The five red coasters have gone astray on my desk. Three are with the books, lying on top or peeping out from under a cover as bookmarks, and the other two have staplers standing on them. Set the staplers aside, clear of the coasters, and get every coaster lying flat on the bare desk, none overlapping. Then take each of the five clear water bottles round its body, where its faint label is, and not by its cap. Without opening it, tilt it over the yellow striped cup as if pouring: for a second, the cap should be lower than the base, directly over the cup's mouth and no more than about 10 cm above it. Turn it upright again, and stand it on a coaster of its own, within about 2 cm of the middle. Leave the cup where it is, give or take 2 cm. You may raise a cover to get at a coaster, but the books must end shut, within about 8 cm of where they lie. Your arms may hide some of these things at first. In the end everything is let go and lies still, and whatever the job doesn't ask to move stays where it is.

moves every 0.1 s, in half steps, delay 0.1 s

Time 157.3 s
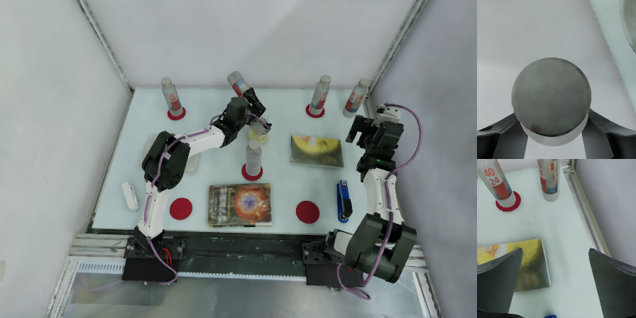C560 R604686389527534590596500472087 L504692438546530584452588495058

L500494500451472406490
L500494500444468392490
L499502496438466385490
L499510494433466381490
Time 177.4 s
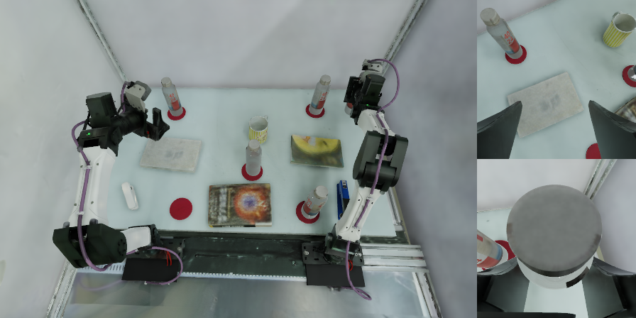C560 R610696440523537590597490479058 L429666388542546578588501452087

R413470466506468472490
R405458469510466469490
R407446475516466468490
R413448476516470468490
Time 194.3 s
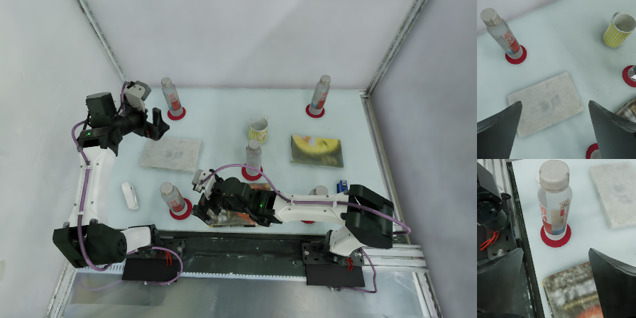C560 R461694328410533529530500595086 L429666388542546578588501452087

hold
hold
hold
hold
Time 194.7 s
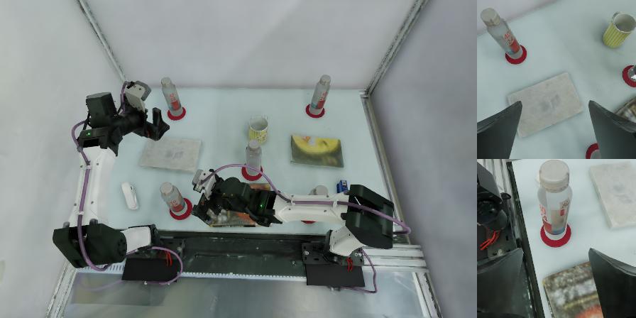C560 R461694328410533529530500595086 L429666388542546578588501452087

hold
hold
hold
hold
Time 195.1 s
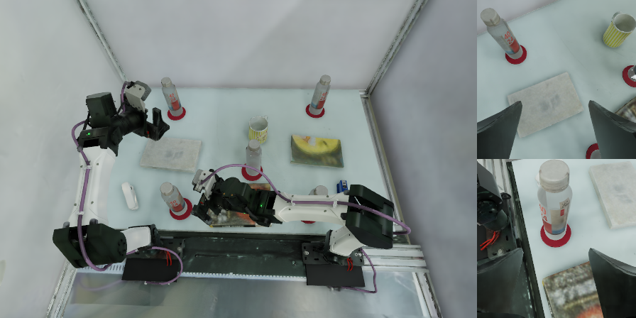C560 R461694328410533529530500595086 L429666388542546578588501452087

hold
hold
hold
hold
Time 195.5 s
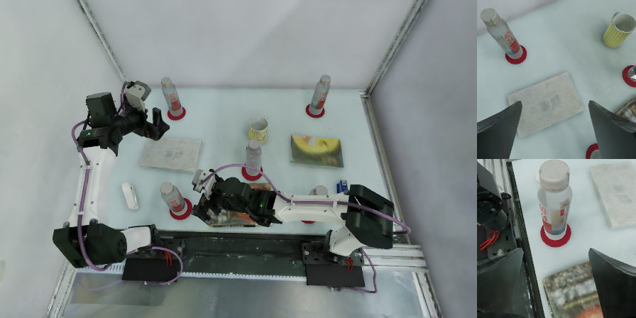C560 R461694328410533529530500595086 L429666388542546578588501452087

done
